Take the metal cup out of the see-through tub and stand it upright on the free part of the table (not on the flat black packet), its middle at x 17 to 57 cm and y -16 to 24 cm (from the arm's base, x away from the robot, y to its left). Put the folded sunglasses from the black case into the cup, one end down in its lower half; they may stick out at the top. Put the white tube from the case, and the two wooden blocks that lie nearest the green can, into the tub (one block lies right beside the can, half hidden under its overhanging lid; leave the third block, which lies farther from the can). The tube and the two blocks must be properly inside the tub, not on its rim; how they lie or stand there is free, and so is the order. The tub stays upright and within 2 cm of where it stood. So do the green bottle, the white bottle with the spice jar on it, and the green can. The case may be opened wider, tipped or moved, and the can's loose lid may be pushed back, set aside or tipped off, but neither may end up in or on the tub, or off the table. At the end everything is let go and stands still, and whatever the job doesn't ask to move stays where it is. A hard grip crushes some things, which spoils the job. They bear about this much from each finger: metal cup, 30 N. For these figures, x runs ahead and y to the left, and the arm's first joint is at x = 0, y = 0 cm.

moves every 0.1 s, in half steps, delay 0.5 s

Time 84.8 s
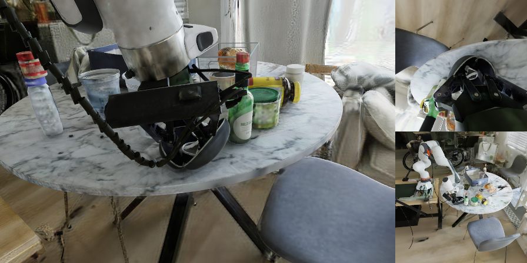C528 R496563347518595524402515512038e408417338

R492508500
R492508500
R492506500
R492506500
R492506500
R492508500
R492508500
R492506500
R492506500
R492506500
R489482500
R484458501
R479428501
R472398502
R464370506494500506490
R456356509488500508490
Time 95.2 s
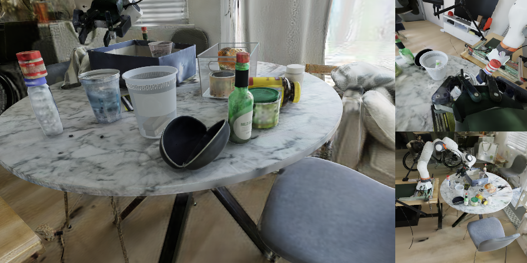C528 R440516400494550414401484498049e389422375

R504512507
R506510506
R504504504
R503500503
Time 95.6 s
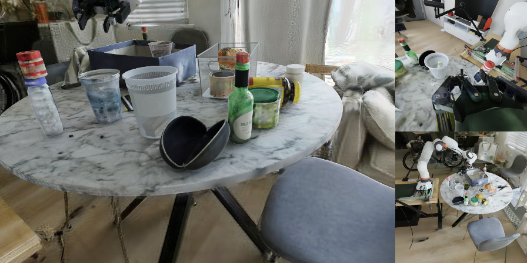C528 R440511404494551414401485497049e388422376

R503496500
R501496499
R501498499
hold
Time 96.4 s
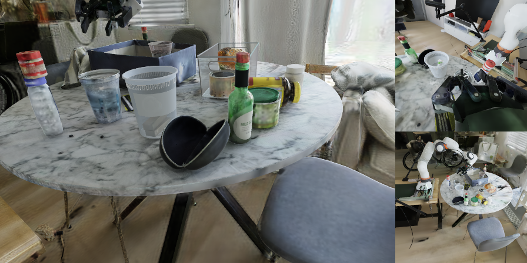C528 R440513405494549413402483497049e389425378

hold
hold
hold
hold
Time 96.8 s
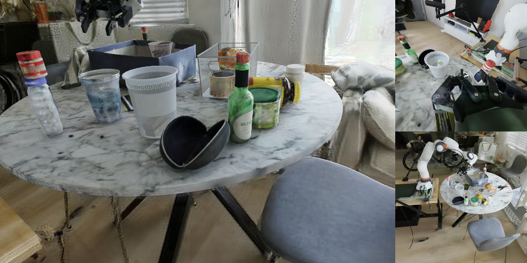C528 R440513405494549413402483497049e389425378

hold
hold
hold
hold
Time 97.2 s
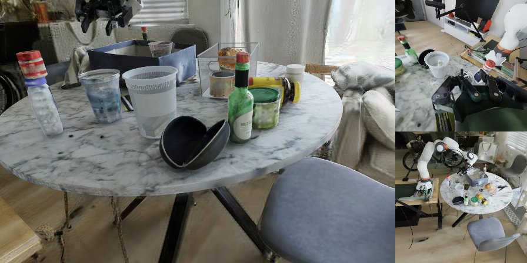C528 R440513405494549413402483497049e389425378

hold
hold
hold
hold
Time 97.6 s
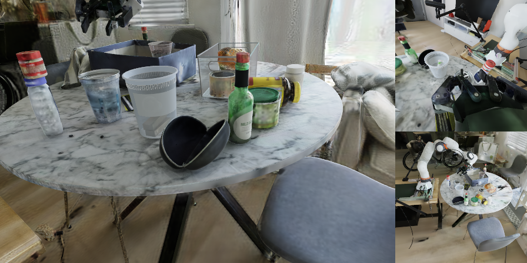C528 R440513405494549413402483497049e389425378

done
